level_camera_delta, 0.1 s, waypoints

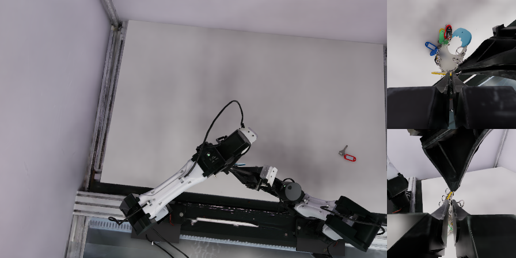R 131 1174 144, -89 -23 40, 41 2 91, 1. L 104 1150 168, 34 91 22, 69 -9 -72, 0. Camera 1369, 0 97 23, 100 0 0

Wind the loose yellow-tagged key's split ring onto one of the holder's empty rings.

R500500500500501500499 L502500502509496497500
